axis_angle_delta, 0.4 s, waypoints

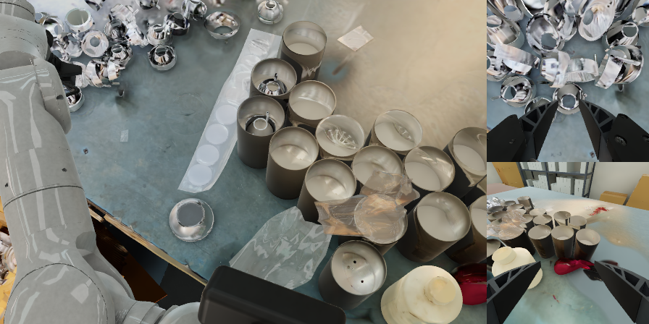R 255 -422 245, 76 29 -58, 36 -93 1, 89. L 445 627 60, 18 7 -98, 38 -93 0, 44. Camera -2 1 989, 41 16 -90, 36 -93 0

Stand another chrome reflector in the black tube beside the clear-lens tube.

left position: 0.0 0.0 -2.0; rotation: 0.07 -0.30 -0.95 0.4; gripper: 4.4
